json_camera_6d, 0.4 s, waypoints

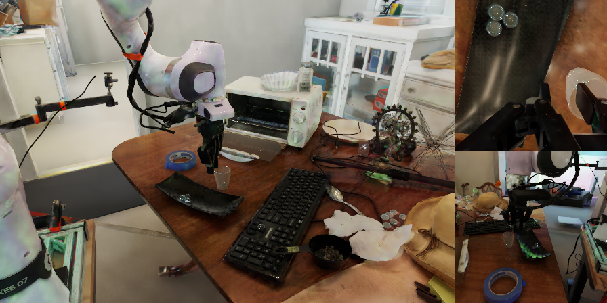R -44 45 888, 2 90 45, 32 -43 85, 31. Camera 542, -1 -89 -46
{"arm": {"position": [-0.044, 0.045, 0.888], "rotation": [-0.947, -0.130, 0.295, 0.322, -0.427, 0.845], "gripper": 0.031}}

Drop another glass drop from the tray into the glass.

{"arm": {"position": [-0.102, 0.099, 0.862], "rotation": [-0.718, -0.295, 0.631, 0.685, -0.135, 0.716], "gripper": 0.031}}
